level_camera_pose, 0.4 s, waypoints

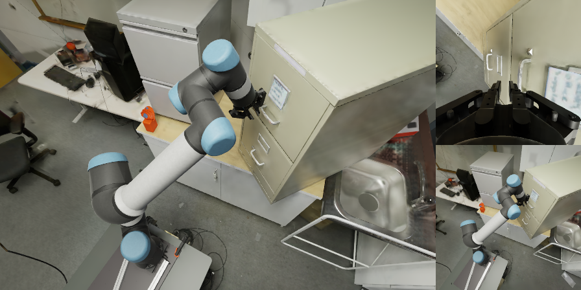R 118 536 484, 41 89 19, 81 -45 37, 16. Camera 1114, -1 83 55, 100 1 0
R529634371541589519581455537016

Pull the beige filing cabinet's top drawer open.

R534640373541589519581455537070
